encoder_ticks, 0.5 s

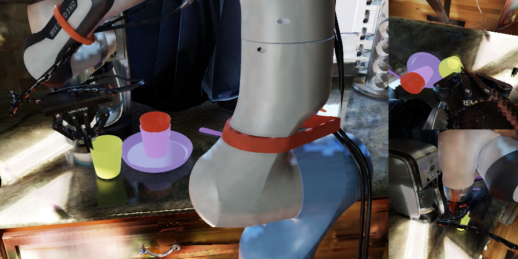R joints 11 9 29 -127 -15 130 40, 417 323 86, 3 -13 -99, -17 98 -13, 3. Camera -485 170 639, 86 -9 -50, -10 -100 0
2176,2148,2380,606,1878,3532,2503,3

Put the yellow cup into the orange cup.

2174,2044,2380,677,1961,3377,2429,0
